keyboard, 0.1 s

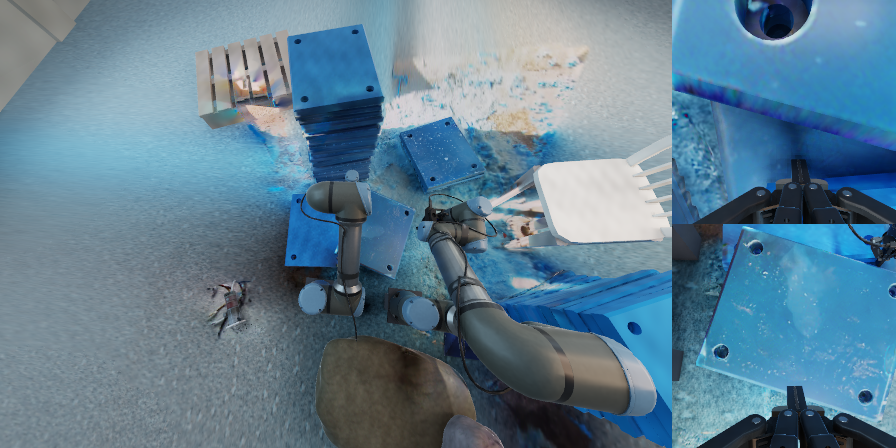R 359 931 262, -37 93 3, 8 0 100, 1. L 28 1237 575, 0 100 1, -13 1 -99, 0. Camera 1317, -6 95 30, 100 6 0

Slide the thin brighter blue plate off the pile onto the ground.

R> x1 L> a1 s2
